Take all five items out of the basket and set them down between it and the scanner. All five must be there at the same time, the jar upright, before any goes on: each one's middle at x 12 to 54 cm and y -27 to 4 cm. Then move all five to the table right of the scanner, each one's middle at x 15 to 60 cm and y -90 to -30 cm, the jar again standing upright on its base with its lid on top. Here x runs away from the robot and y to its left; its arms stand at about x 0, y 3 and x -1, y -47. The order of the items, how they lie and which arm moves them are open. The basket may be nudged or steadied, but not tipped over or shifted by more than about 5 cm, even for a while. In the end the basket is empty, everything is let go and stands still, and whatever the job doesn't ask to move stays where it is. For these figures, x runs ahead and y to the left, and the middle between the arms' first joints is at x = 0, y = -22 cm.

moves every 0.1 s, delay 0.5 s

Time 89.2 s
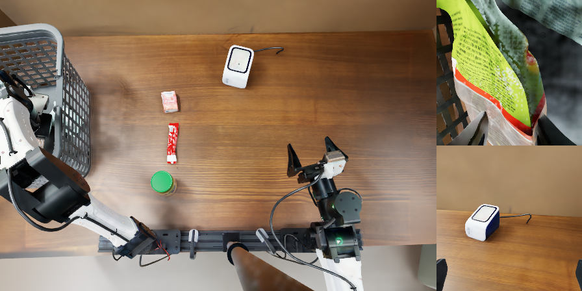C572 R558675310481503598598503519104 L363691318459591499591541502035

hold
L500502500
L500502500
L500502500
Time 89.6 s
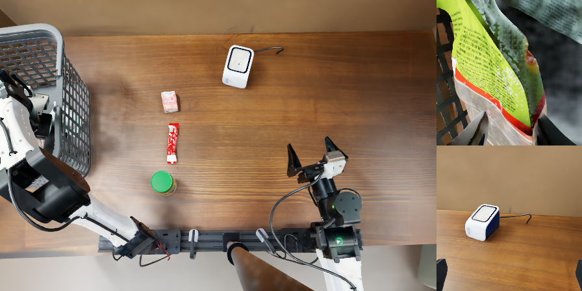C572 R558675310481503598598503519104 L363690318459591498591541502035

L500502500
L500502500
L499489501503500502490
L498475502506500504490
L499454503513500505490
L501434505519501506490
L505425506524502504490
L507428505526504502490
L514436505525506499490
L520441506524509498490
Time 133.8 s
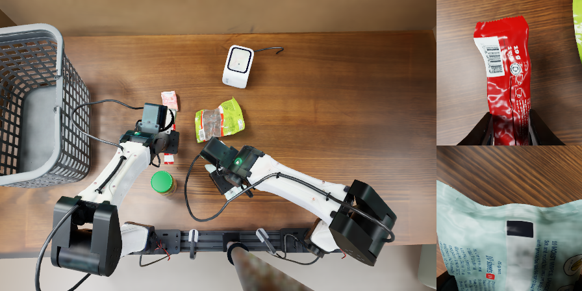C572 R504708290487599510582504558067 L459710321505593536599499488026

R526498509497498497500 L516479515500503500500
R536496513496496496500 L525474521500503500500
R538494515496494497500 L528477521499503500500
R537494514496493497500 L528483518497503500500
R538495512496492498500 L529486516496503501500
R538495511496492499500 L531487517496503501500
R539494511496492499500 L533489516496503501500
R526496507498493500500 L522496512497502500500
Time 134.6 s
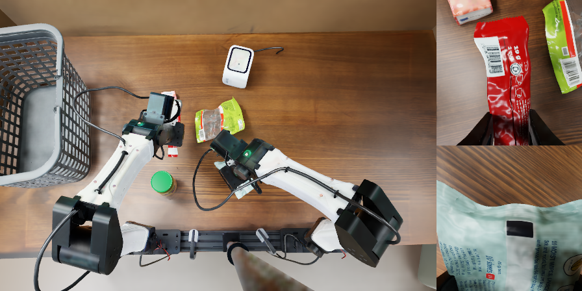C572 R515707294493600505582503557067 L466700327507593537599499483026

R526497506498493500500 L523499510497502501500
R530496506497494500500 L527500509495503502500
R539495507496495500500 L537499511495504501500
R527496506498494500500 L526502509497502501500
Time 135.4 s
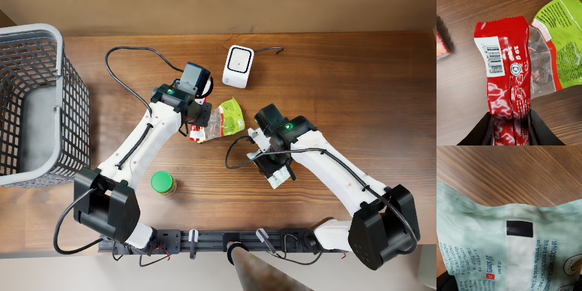C572 R540703299498600495580505559067 L487689335510595530596499474026

R526499504500495501500 L528513504496502502500
R531500505500496501500 L531515503496503503500
R539500504 L540517504496504503500
R528501502500496500500 L529518502496503503500
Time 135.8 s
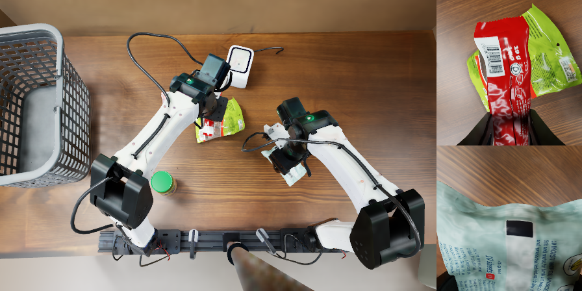C572 R552702301498600493580506559067 L498687338510596527595498469026

R529503502501496500500 L528521502497503502500
R534506503501498499500 L529523502497503502500
R542507504502500498500 L536526501496503503500
R531506504502498498500 L527526498496503503500
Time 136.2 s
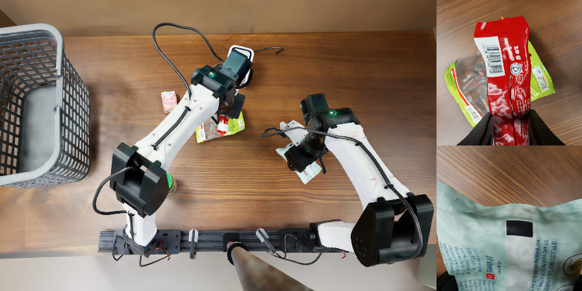C572 R562702302496600492581507558067 L509687339511596525593499464026

R531510504502498497500 L526530499497502502500
R535514504502499497500 L526532501497502502500
R542517504502500497500 L532536502498503502500
R531514501 L525533500498502502500
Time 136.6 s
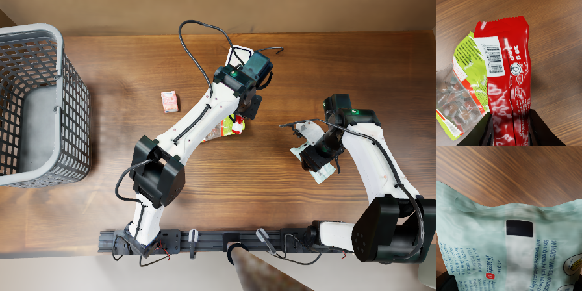C572 R572702302495600493582508557067 L520690339511597523592499460026

R526521499498498498500 L521538498497502503500
R525527499499499498500 L520540502
R526531498499500497500 L520543503499501501500
R520526496497500498500 L515541500498501502500
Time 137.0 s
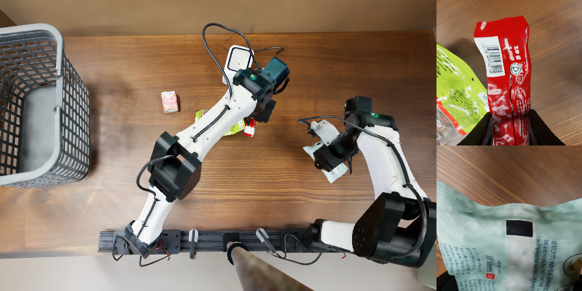C572 R583705304497600499584503554067 L529696339511597521590499457026

R512523496497499499500 L508538499497501503500
R508522497497499499500 L504535500498500502500
R505521497497499499500 L503533502
R505519497497499500500 L499533499498500503500
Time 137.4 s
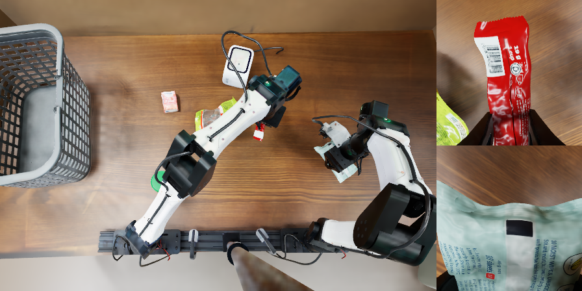C572 R591711305499600502585500553067 L537705338511597520589499455026

R505517497497499500500 L495537494496500505500
R505516497497499500500 L494539493495500505500
R504515498497499499500 L494539493495500505500
R504514498 L494537494495500505500
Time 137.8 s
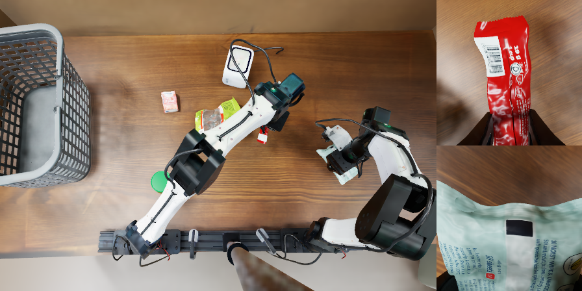C572 R593716304500600502585499553067 L540710339513597521589498454026

R504514498 L494537494496501505500
R503514498 L494535494496501504500
R503512497 L494532493496501505500
R503510497 L493529493496501505500
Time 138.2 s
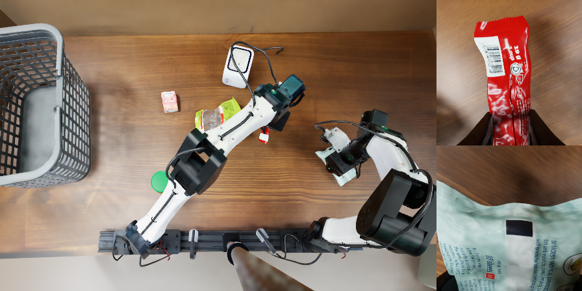C572 R594719304500600502585499553067 L541713339513597521589498454026

R503508498 L494527493496500505500
R503508499 L493527493496500504500
R503508499 L493526494496500504500
R503508499 L494523494496500504500
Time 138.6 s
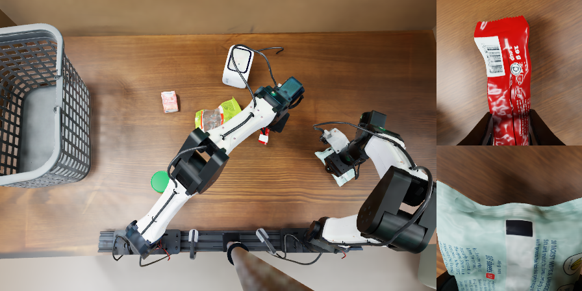C572 R594721304500600501585499553067 L541716339513597521589498454026

R503506498 L496515497498500503500
R502503499 L498505498
R502501500 L499501499
L499502499
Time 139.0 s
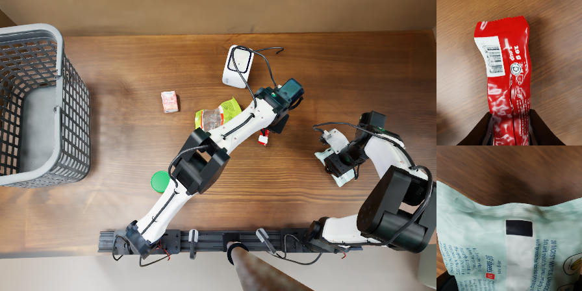C572 R594721304500600501585500553067 L540719339511597520589499454026

L499502499
L499501499
L499501499
L499501499
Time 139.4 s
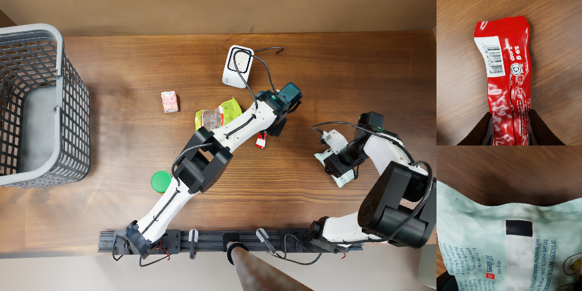C572 R595723303500600499584500554067 L540723338509598518589500454026

L499501499
L499501499
L499501499
L499501499
R500500501500500500532 L499501499499500500525
R500500501500500500532 L499501499499500500525
R500499500500500500517 L498501500499500500513
L498501500
L498501500
L498501500
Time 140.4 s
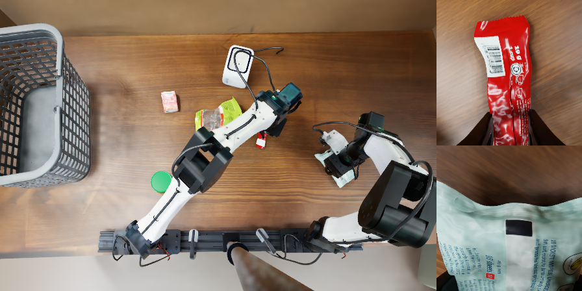C572 R595723303500600499584500554081 L540722338509598518589501454037

R500490501504500499500 L498492498500500499500
R500480502506500498500 L497482497501500498500
R497466505511498495500 L496466497503500496500
R493456508515495493500 L498450499506500493500
R484460510514491493500 L500436508509498490523
R475469510511488494500 L503425517513496487523
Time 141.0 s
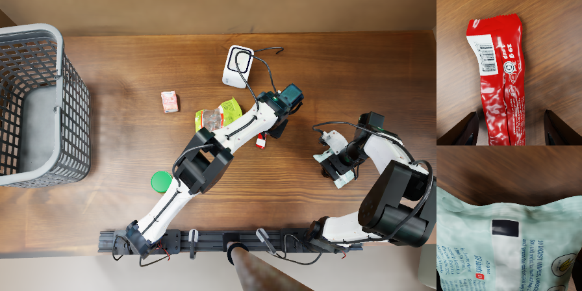C572 R595723303500600499584500554098 L540723337509598518588501453050

R474480508507488495500 L503425521514495486510
R472485507506487495495 L493433526513492487500
R470486508506487495495 L483441530511490489500
R471488506505487496491 L479448530510489490500
